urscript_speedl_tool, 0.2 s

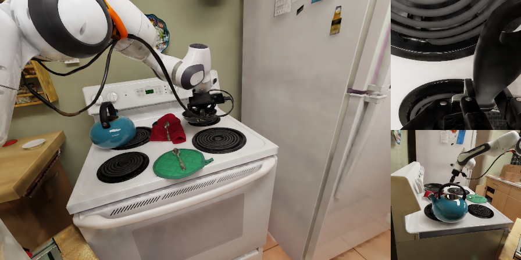R 7 322 820, -2 94 34, -100 1 -8, 26. Camera 394, -4 43 90, 100 9 0

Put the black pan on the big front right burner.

speedl(in_tool([0.174, -0.065, -0.093, -0.03, -0.03, -0.10]), a=5)
rq_move(255)
